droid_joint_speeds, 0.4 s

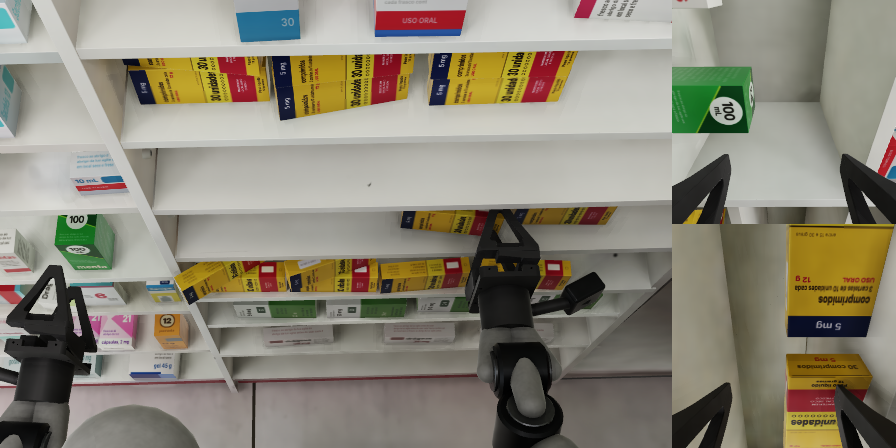R joints 32 24 -24 -103 98 -24 -25, 398 -128 -87, 100 -1 -9, -9 0 -100, 67. L joints 40 38 16 -92 112 20 -42, 340 369 -89, 100 -9 1, -1 1 100, 70. Camera 16 70 810, 40 -1 -92, -3 -100 0

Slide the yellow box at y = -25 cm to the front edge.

[-0.08, -0.04, 0.02, 0.08, 0.02, 0.04, 0.01, 0.25, 0.00, 0.00, 0.00, 0.00, 0.00, 0.00, 0.00, 0.23]
